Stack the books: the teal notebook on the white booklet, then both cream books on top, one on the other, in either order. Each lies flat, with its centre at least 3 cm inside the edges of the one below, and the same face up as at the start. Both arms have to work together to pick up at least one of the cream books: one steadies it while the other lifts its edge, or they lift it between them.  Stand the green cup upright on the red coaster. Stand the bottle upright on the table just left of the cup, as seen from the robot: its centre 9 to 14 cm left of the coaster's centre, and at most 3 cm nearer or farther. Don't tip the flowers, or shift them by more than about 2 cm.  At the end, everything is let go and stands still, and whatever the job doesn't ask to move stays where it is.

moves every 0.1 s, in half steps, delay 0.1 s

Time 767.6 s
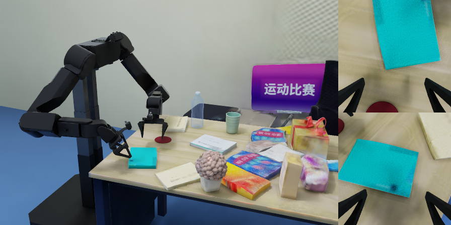C520 R451686634564575516526499403099e343646629 L474687675493591460401499515100e487654773

R491510494499496506500 L496502499505508495500
R490510496499496506500 L493504503504508499500
R490510496499496506500 L487506502504508499500
R492508497 L494504501e516484493
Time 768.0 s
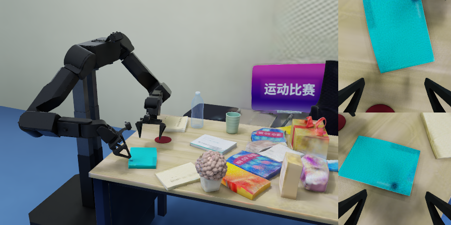C520 R450687633562577517528498404099e343645627 L472687674492592462402500521100e490650770

R494506499 Le515484495
R494506497 L504500501
R494506497 L504504503
R494506497 L501504504
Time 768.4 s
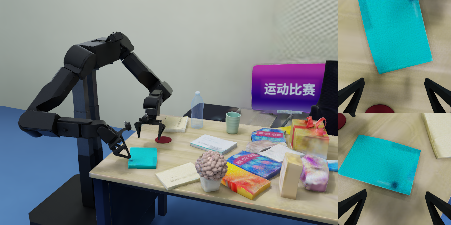C520 R450687633562577518529499404099e343644627 L471687674492592463402500522100e491649769

R496506499 L501504504
R498504502 L501504504
L504502503
L504502503
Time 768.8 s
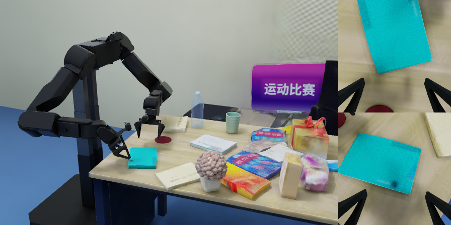C520 R449688633561577518529499404099e343644626 L471687674491592463403500522100e491649769

L504502503
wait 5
R498510500 L504510499
R498520500 L504520499
R498542498 L506542499
R498558498500504502500 L504558499e499502496
R500562500 L500564502e495504495
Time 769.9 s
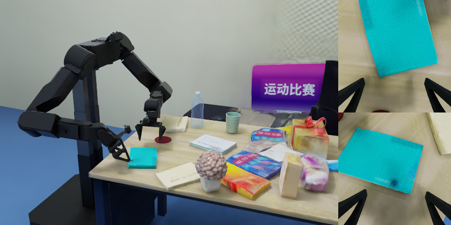C520 R448692633560578518530499405099e343644627 L472691673492592461402501522100e492649769

R503558507 L497562506
R508542503500502498495 L498546500502500500495
R511532504500502498495 L490540500502502502495
R517520509500502498495 L485530493502502502495
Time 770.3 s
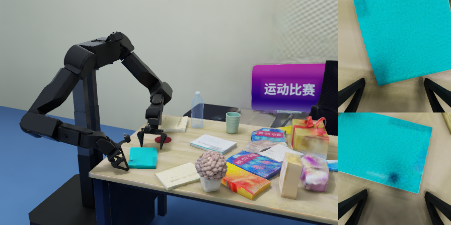C520 R448702633560578518530500405094e344647629 L474702673493592462402501522095e491649768

R521524510500504498495 L484520485502500502495
R500500500500500500495 L500500500500500500495
R500500500500500500495 L500500500500500500495
R497492495498502498495 L501494508
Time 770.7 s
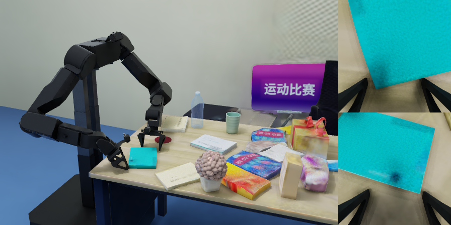C520 R447702633559578519531500405089e344646628 L474702673492592462403501523088e491649768

R499488496 L500494510
R506498499498502498508 L494502509500500502508
R520508503499504496510 L487510504502498502508
R525510508501504496496 L484514497502500502496
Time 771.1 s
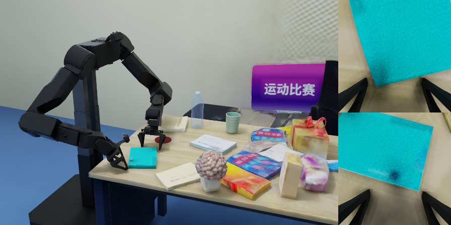C520 R447702632560578517529499404092e343646628 L474701673493592462403501522093e491649769

R526516515502502498495 L481516491501502504495
R522518514502502498495 L484516489502500502495
R500500500500500500495 L500500500500500500495
R500500500500500500495 L500500500500500500495
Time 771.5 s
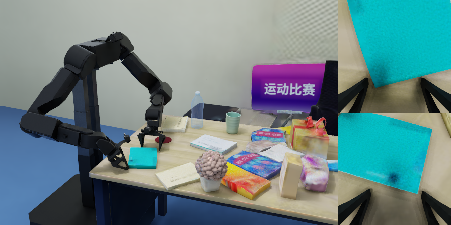C520 R449702632560578517530498404083e344646628 L473702673492592462403501523084e491649769

R494500499
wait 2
R510512504 L490510490
R519524509500504500500 L483518481502498502500
R519524509 L483522481
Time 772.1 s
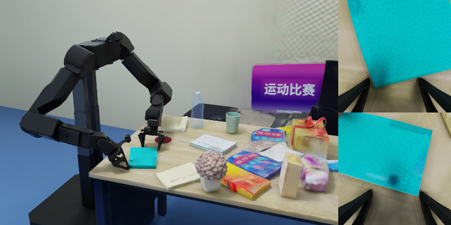C520 R448702633560578518530498405080e344646628 L473702673492592462403502524081e491649768

R500500500500500500500 L500500500500500500500
L500500500
R501498494
R507498497
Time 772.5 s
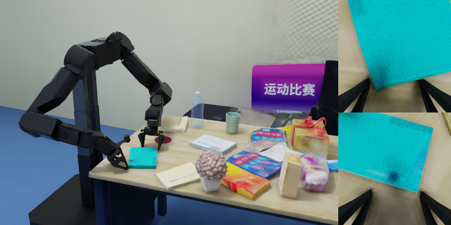C520 R447702632559579518530499405081e344646627 L473702673493592462403502523082e491649768

R516504503500502498500 L494506497502498500500
R523510508501504496500 L489512492
R529516511503506496500 L486516489502500502500
R531524518505506497500 L480522486
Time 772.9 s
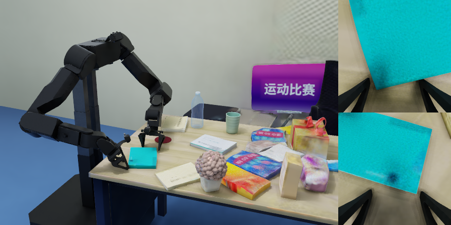C520 R447702632559579517530498405081e344645627 L474702673493592462403502523082e491649768

R500500500500500500500 L500500500500500500500
R500500500
R509498497 L505494505
R507494497 L504492503
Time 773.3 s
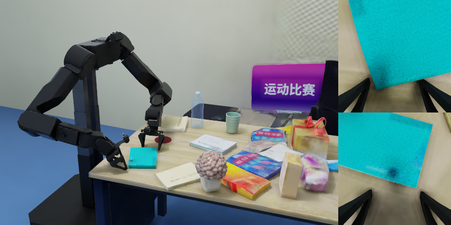C520 R446702631558580518531499405081e343644626 L474702672493592462403502523082e491649768

R504496499 L502494502
R517502507499504496500 L498502498
R526510513501504494500 L493508495500500502500
R533516522503504492500 L488512490
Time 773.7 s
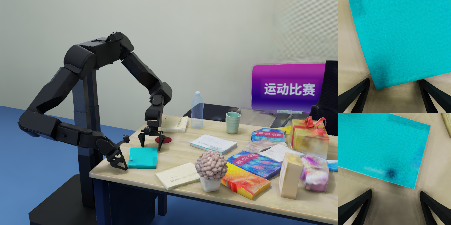C520 R447702631559579516530497405081e343644626 L474702672493592462403502523082e491649768

R500500500500500500500 L500500500
R500500500
R507496497
R510494502
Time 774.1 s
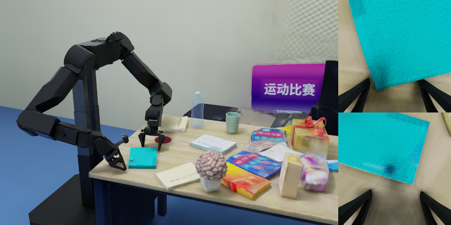C520 R445702630557580516530497405081e343643625 L474702672493592462403502523082e491649768

R517504509501504494500 L495506495
R531512520503504492500 L491512492
R537518531507504493500 L488518488
R500500500500500500500 L500500500
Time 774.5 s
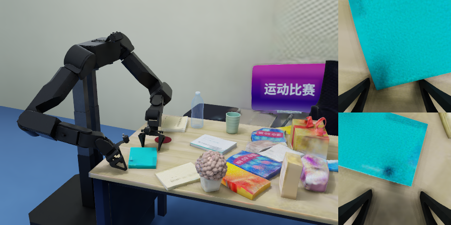C520 R446702629558580515529496404081e343643626 L474702672493592462403502523082e491649768

R500500500
R485502493 L506494503
R499500496 L506494503
L504494503
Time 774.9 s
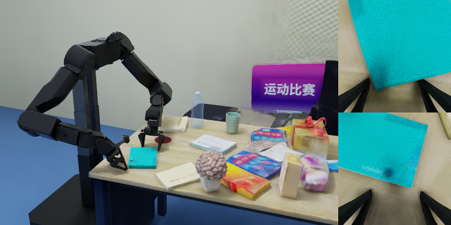C520 R446702630559580515529497404081e343643625 L473702672492592462403501523082e491649768

L502496500
R502496498 L502494500
R504494501 L502494500
R509494506500502498500 L498494498
R516492511 L499494496
R526494517503502494500 L495494493
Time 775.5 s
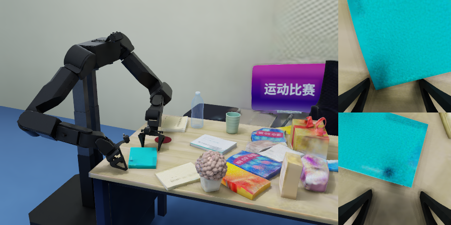C520 R446702630558580515529497404081e344644626 L473702673492593463403501523082e491649768

R530496526505502493500 L492496490
R531500530507502493500 L490498490
R526504525507500495500 L488500488
R520506516 L486502487
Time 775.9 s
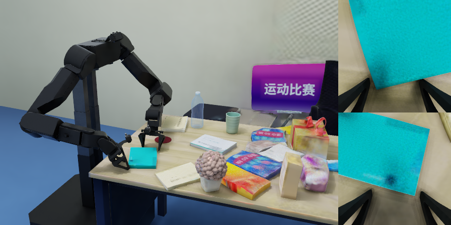C520 R449702632559579516528498404081e345646627 L474702673493593463402501522082e491649768

R514510513 L486502485
R510510512 L488504488
R510512514 L490504488
R508512512502502498495 L490504488500502502495
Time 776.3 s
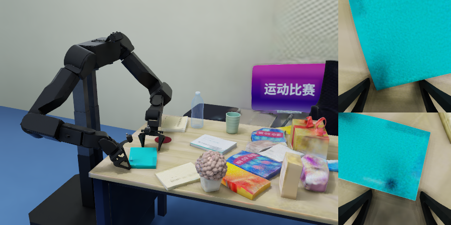C520 R450702632560579516529498404081e346647627 L474702672493593463403501522082e491649767

R508512514502502498495 L490504488500502502495
R508512512502502498495 L492504488500500500495
R507512509502504498495 L493504491500500500495
R508506510502504498495e506516511 L492504490500500500495
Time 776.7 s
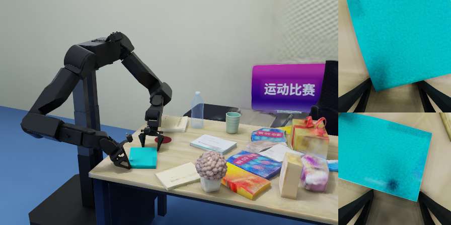C520 R450702633560578517529498404073e346647627 L473702672492593463403501523073e491649767

R505508509502502498495 L493504493500500500495
R505508509502502498495 L493504495500500500495
R507506507502502498495 L492504497500500500495
R507506507502502498495 L495504495500500500495
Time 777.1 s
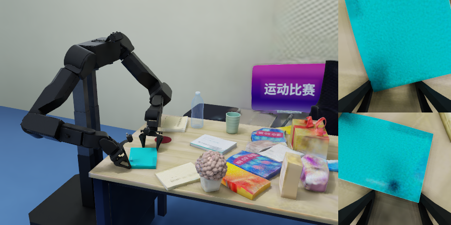C520 R450702633560578516528498404068e346647627 L473702671492593463403501523066e491649766

R507504509502502498495e506514511 L497504495500500500495
R505504509502502498495 L497504495500500500495
R507504509502502498495 L499504496500500500495
R506504511502502498495 L499504496500500500495
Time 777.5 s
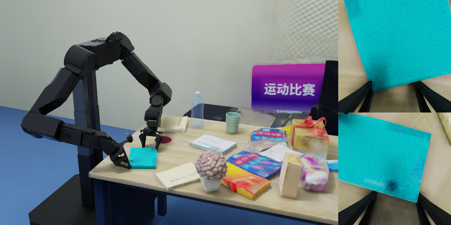C520 R450702632560578516528498404065e346647627 L473702671492593463403501524064e491649766

R506504511502502498495 L499504496500500500507
R506504511502500498495 L499504496
R508502514502500498507 L497502493
R510500514 L495500493
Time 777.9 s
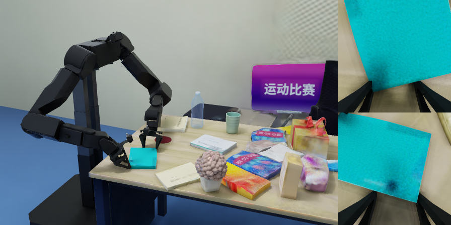C520 R450702632560578516528498404064e346647627 L473702671492593463403501524064e491649766

R511496518 L494496489
R510492522 L492490486
R512484524 L493482484
R512476522 L491474484
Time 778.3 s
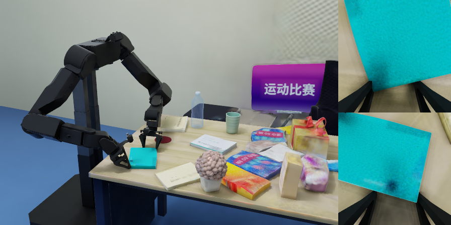C520 R450702632558580514527498404063e346647627 L473702671492593464403501523064e491649766

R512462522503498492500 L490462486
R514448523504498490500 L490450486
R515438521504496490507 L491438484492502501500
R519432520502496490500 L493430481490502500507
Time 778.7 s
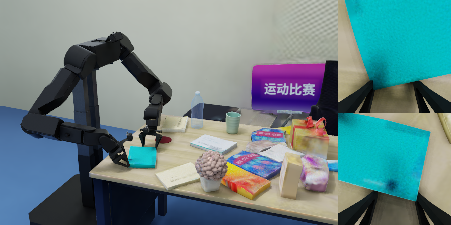C520 R449698633557581514525500403062e345647627 L472699672492594467402500522062e491648765

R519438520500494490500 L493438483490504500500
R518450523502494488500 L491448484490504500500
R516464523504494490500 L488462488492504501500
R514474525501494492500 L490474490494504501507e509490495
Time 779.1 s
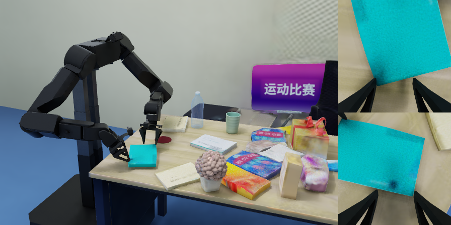C520 R451691633559579515526499404059e345645626 L472692671492593465403500523059e493647765

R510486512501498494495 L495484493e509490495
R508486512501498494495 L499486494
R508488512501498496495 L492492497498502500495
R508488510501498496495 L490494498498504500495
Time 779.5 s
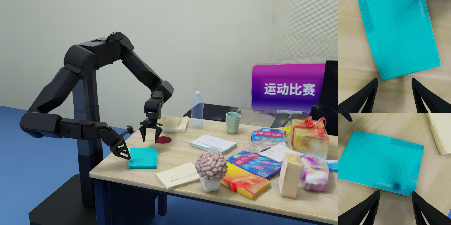C520 R451691634559579516527499404053e345645626 L473690670492593463402500522054e493646765

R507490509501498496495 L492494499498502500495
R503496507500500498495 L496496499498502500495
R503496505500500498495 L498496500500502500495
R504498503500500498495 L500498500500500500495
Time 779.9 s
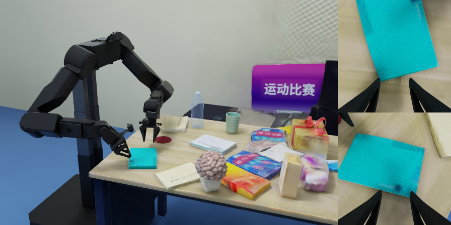C520 R451690635560578516528499404045e345645626 L471690670492592463403500523045e493646765

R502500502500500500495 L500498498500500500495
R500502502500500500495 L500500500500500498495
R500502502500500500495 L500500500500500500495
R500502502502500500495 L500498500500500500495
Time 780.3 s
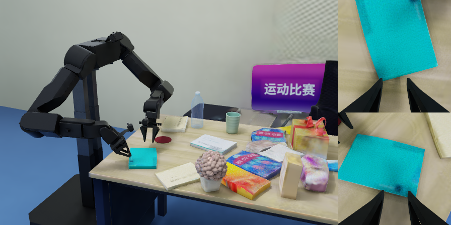C520 R451690635560578516527499404038e345645626 L471690670492592463403500523038e493646765

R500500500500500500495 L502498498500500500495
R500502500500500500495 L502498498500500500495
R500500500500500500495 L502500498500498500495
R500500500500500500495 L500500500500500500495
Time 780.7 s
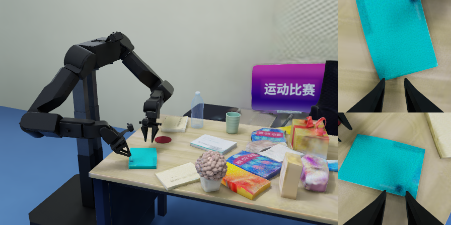C520 R451690635560578516527499404031e345645626 L472689670492592463403501523030e493646765

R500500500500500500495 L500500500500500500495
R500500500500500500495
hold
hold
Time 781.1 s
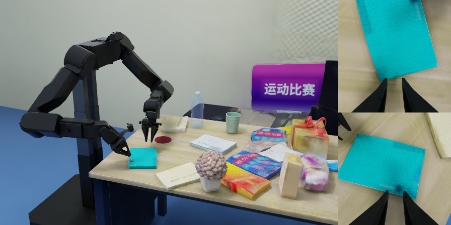C520 R451690635560578516527499404024e345645626 L472689670492592463403501523024e493646765

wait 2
R500500498500498500505 L500502498500504500506
R501502496500494500505 L502502498500508500506
R502502490500490500517 L509500495500516500517
R501504482500486502515 L515502497500522498514
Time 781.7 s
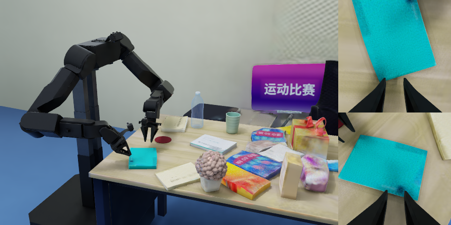C520 R452689637561577519531499405030e345645625 L471689669489592463404500528032e494645764

R500506467497484504523 L521506496503524496523
R500508465497484504516 L515510497504526499516e523462482
R499508469497486504523 L517510497502524498523
R501506472497486504515 L519508497502524498515
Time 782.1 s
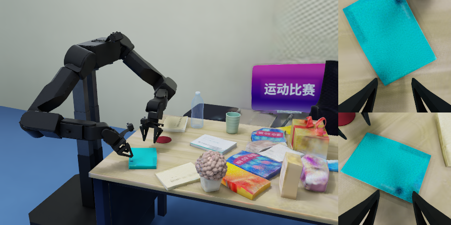C520 R452689635558577527542499409058e348642620 L472689668483592465411501545059e498639761

R501506472497486504522 L518510499504524499522
R502506468497486504515 L519510497504524499515
R499510469497486504520 L515512497502520500520
R499514469497488504513 L519518497502518498513
